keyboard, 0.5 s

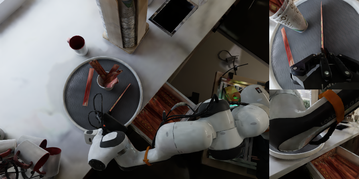R -134 1081 131, 2 74 68, 73 45 -51, 3. Camera 1131, 0 97 24, 100 0 0

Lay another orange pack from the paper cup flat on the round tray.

> x3
